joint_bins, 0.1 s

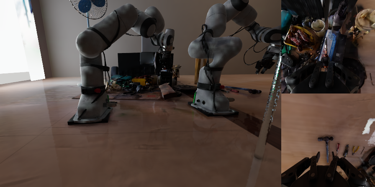R joints -34 32 -49 -100 50 116 76, 234 -956 178, 34 1 -94, 0 100 1, 50. L joints 103 -51 -135 -67 -23 121 -38, 574 -246 213, 34 -1 -94, -3 -100 0, 22. Camera -664 160 245, 97 -12 -23, -12 -99 0

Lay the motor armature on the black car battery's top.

128 128 128 128 128 128 128 143 128 128 128 128 128 128 128 1
